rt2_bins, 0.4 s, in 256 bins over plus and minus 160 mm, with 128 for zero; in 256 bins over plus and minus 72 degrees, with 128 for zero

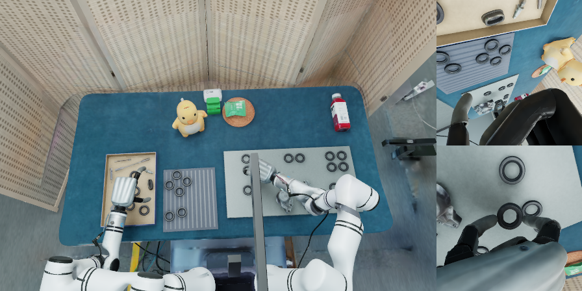R 400 -131 78, 17 -10 -98, 55 84 1, 37, tips 23 97 117, 18 128 142, -2 80 88, -16 86 79, -35 85 78. L 360 317 178, 40 -61 -68, 90 12 42, 102, tips -9 63 143, -4 154 153, 10 74 84, 22 85 73, 39 88 65. Camera 58 49 1342, 36 -2 -93, -4 -100 0

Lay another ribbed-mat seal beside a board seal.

0 150 37 115 128 128 112 174 128 128 128 128 128 128 128 128 128 128 128 128 128 128 128 128 128 128 128 128 128 0 128 128 128 128 128 128 128 128 128 128 128 128 128 128 128
